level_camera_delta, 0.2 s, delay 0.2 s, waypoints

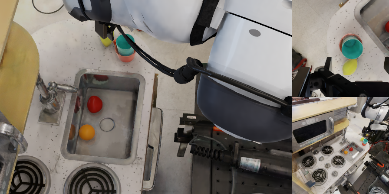R -51 838 589, -1 100 -1, -74 -1 -67, 87. Camera 970, 0 90 43, 100 0 0

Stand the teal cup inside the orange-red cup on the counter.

R500499501500498500501
